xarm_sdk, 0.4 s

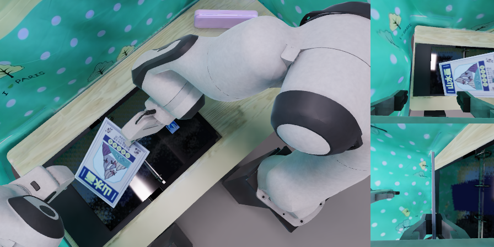R 353 55 159, -5 92 -40, 5 -40 -92, 3. L 344 293 252, 1 -9 -100, 7 -99 9, 75. Camera 146 31 1056, 16 -14 -98, -64 -77 0
right.set_servo_cartesian([352.6, 54.8, 158.7, -113.5, -1.6, 3.9])
right.set_gripper_position(34)
left.set_servo_cartesian([344.1, 293.0, 252.4, 174.9, 0.0, 4.1])
left.set_gripper_position(816)

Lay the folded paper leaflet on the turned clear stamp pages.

right.set_servo_cartesian([354.8, 135.1, 128.3, -115.6, -0.2, 4.1])
right.set_gripper_position(0)
left.set_servo_cartesian([344.1, 293.0, 252.3, 174.9, 0.0, 4.1])
left.set_gripper_position(831)
